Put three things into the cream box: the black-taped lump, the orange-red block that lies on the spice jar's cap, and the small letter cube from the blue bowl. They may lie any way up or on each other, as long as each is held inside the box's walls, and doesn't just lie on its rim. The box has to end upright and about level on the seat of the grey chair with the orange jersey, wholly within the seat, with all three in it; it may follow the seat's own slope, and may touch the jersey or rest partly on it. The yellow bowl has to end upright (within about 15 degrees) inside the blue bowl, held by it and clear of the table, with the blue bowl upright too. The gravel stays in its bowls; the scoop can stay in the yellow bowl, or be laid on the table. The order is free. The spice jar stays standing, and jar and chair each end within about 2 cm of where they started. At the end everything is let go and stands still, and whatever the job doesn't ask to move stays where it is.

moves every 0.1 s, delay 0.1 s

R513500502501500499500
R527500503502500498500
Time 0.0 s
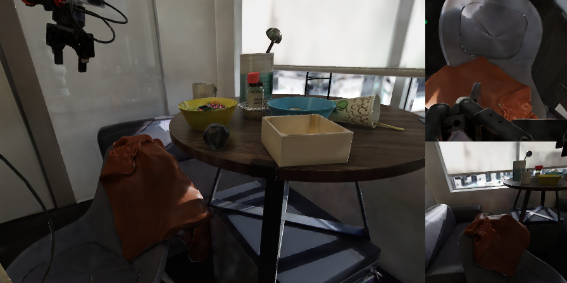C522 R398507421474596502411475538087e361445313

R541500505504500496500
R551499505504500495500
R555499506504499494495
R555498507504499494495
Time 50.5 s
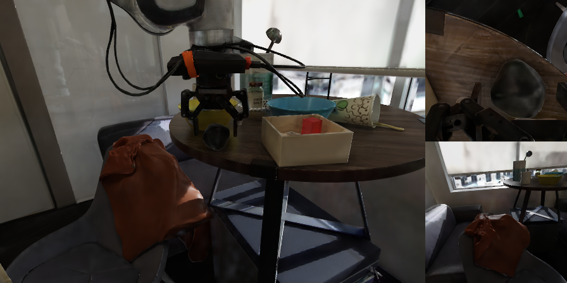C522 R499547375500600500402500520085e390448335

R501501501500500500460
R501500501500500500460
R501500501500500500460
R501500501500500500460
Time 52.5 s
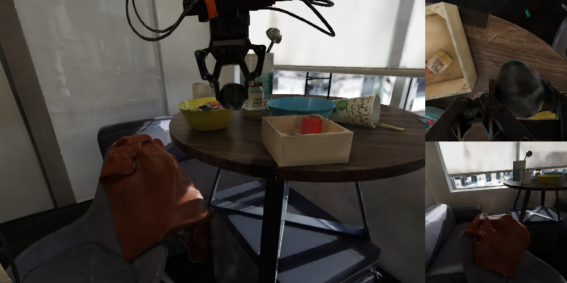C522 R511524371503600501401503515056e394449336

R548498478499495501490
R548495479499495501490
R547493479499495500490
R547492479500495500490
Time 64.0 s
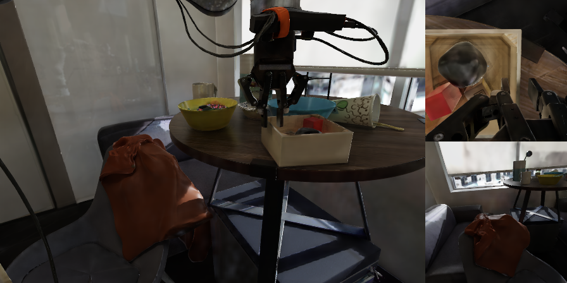C522 R528537361499599485400498494028e412461344

R499512502502500498472
R499507502502500498472
R499504502502500498474
R499503502502500498485
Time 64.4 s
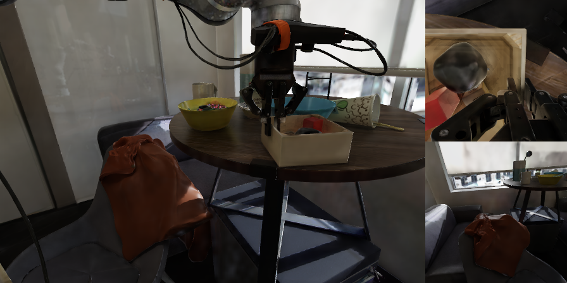C522 R528540361499599484400498494010e413461344

R499503502502500498493
R499503502502500498493
R498503502502500498493
R496503502
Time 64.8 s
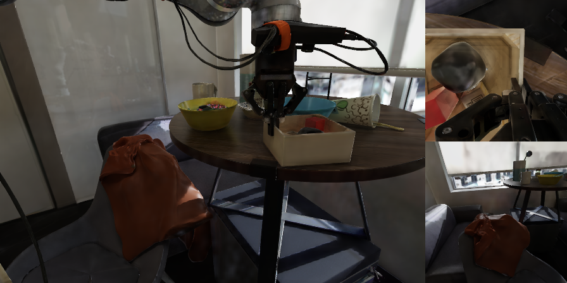C522 R529540361500599485400499494006e413461344

R496503502
R496503501
R496502501
R496487501
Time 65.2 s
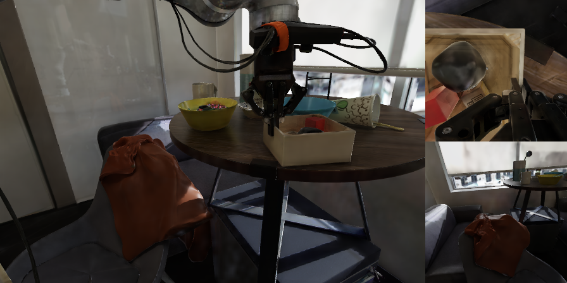C522 R529540361502599486400501494006e411460344

R496472501
R484462501500502502493
R475454500500503501493
R464459500500504500493
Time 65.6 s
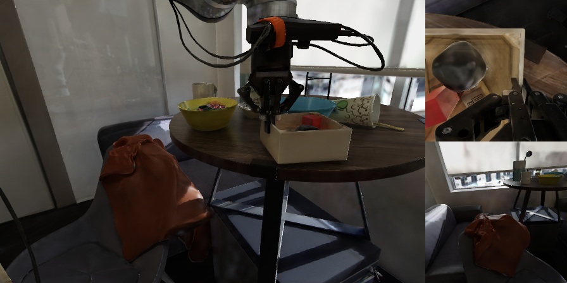C522 R526537361500599486400499495006e409459343

R455469499499504500493
R448480496498505500493
R445487494497505500493
R446489493497505499493
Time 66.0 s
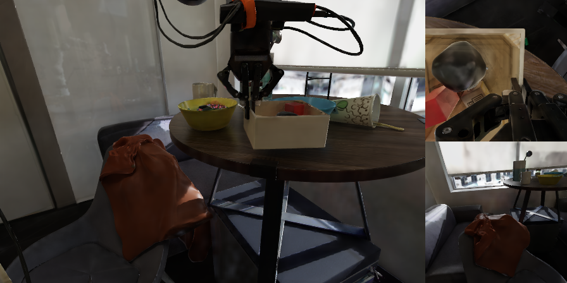C522 R515531363498599488400498499006e401453339

R448489493498504498493
R450488493498504497493
R451487492499504496493
R452487492499504496493
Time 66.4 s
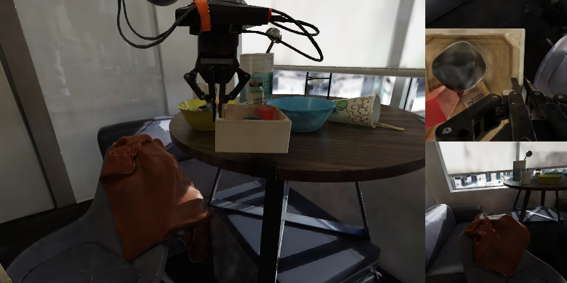C522 R498532362495599487400496504006e389447333

R453487492499505496493
R454487492499505496493
R455487493498505496493
R456488494498505495493
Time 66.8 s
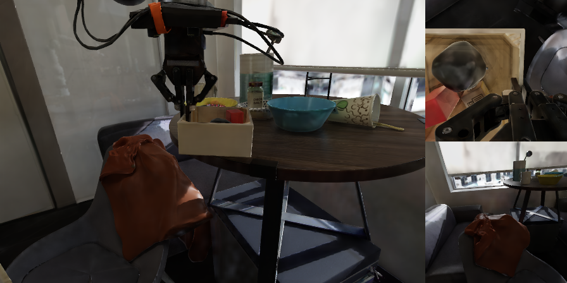C522 R482532362494599487401496509006e377444326

R457488496499505495493
R457489497499505495493
R458490498499505496493
R459491500499505496493
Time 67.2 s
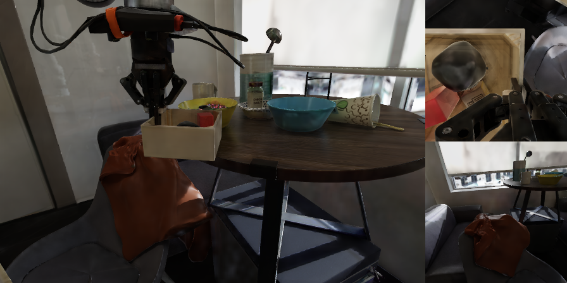C522 R467532362494599487401496514006e365444319

R460491501499505496493
R461492504499505496493
R461493507499505496493
R461494509499506496493
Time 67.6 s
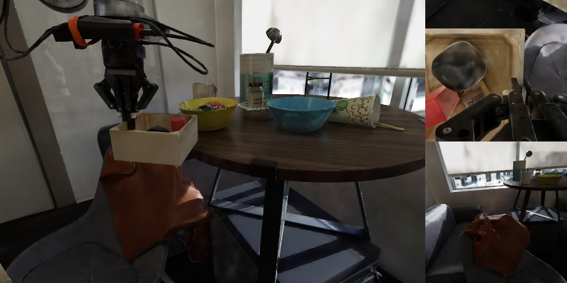C522 R453535364494599486402497519006e355445313

R461496512500506497493
R462497516501506498493
R463497518501506498493
R465498521502506498493
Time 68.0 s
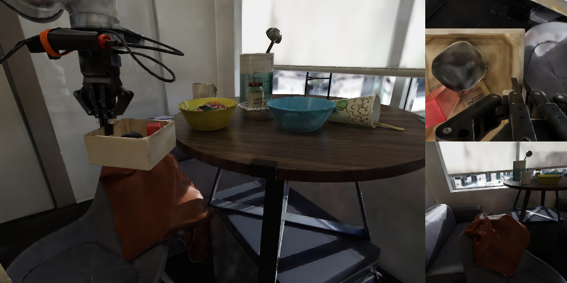C522 R439538368495599485403498524006e348448308

R466499524502505498493
R468500526502505498493
R470501529502505498493
R471501531502505498493
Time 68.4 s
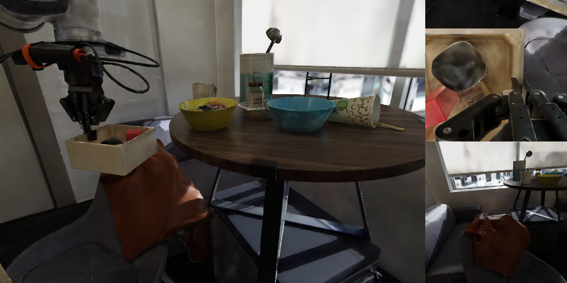C522 R426543374494599485404499528006e344449305

R472502533502505498493
R473502534502505498493
R473503536502505498493
R473503537502505499493
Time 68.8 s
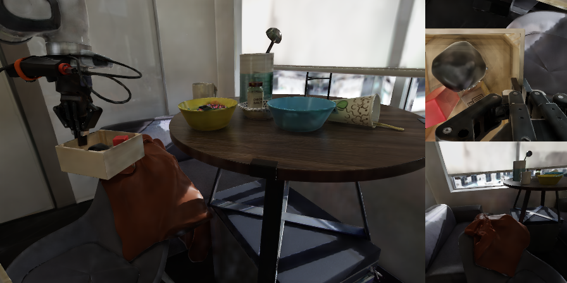C522 R416548381494599485406499533006e343450304

R473503538502505499493
R473504539502504499493
R473505540501504500493
R472506542501504500493
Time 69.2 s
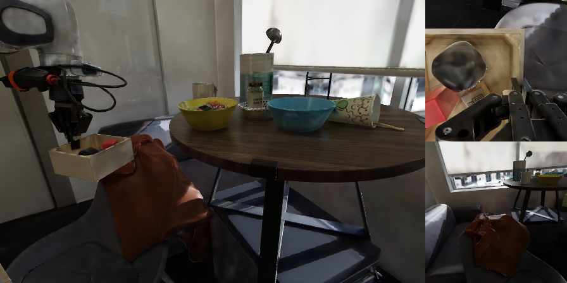C522 R406554389495599486407501538006e343450305

R471507543501504501493
R470507544501504501493
R470508544501504501493
R469509544501504501493
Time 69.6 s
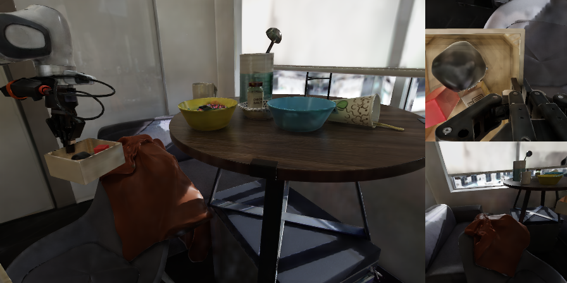C522 R396560397495599486409502542006e345448308

R469509545501504502493
R468510545501504502493
R467511546501505502493
R466511547501505503493
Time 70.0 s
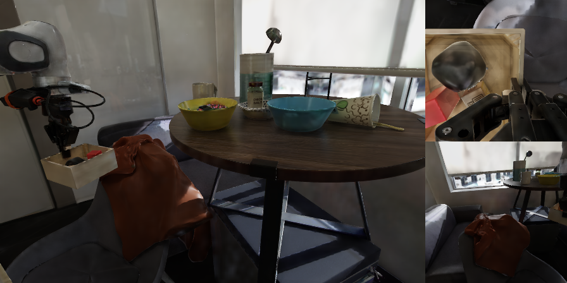C522 R387567404496599487411502546006e349446314

R465512548501504503493
R465513549501504503493
R464515549501505504493
R464517548500505504493
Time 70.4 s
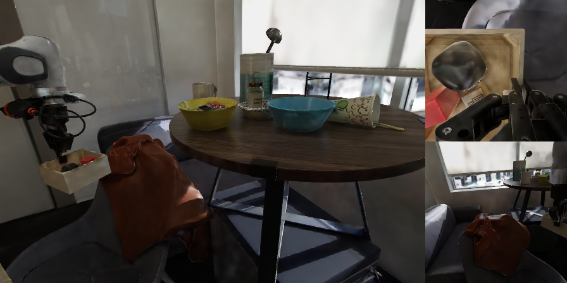C522 R378574412496599488414503551006e353445322

R463519547500505504493
R464521547500505504493
R465523546500504504493
R467525545500503503493
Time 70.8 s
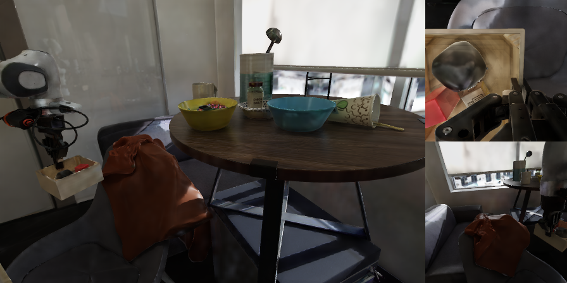C522 R369582419494599488417502556006e359444333

R468527544500502503493
R469530542499501503493
R470532541499500503493
R470534540499500503493
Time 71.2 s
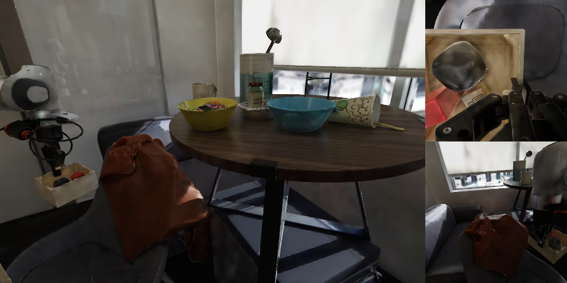C522 R360592424494599488419502558006e366446345

R472537538499500503493
R475540536499501503493
R478542535499501503493
R482545532
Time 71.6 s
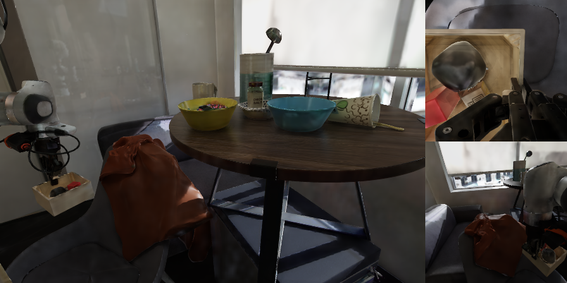C522 R352603428492599488418501558006e373452359

R484547530
R486548529498500501493
R489550526
R491551525
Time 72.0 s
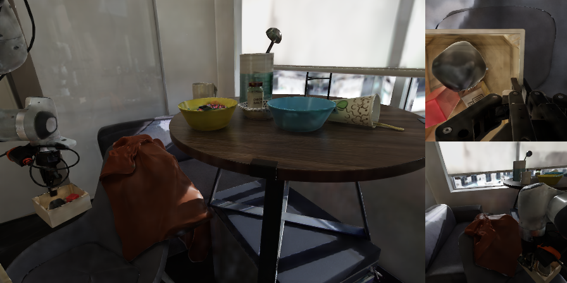C522 R346616430490599487419499558006e377460372

R493553523
R495554521
R495555520
R496555520
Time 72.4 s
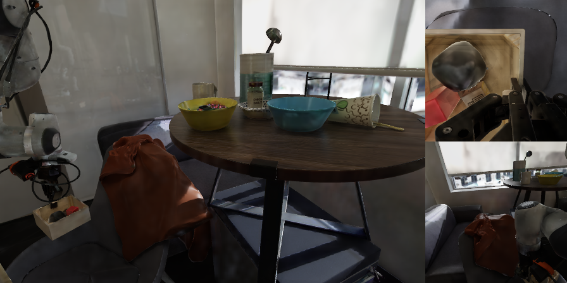C522 R342630431488598486419499558006e377469384

R497556520499500498493
R498557519
R499558519
R500559519
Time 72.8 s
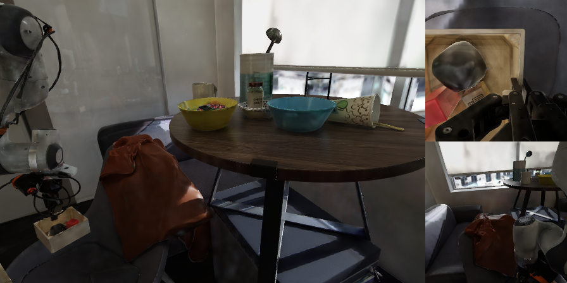C522 R338644430487598485419499559006e374480393

R501560518499499498493
R501561518
R503561518
R504562517500499497493
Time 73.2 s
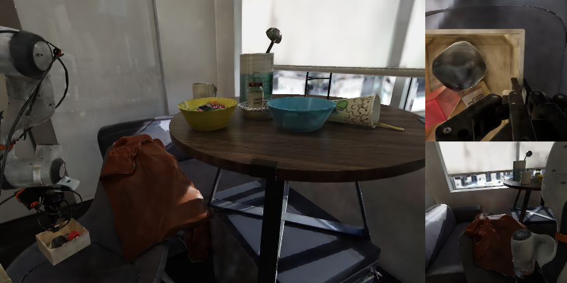C522 R336658430486598484419499559006e372493400

R505563516500498497493
R505563516501498497493
R506564516501498497493
R507564516501498496493
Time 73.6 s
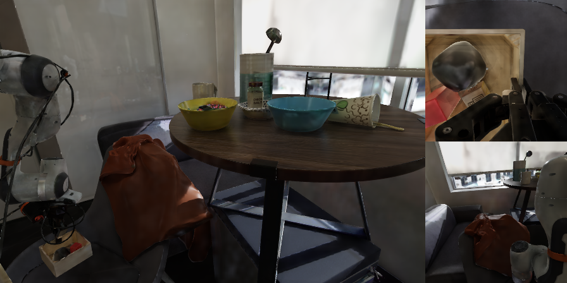C522 R334672430486598484420499560006e369506404

R508565515501498496493
R508563515501498496493
R509559515501498497493
R510549514501498497493
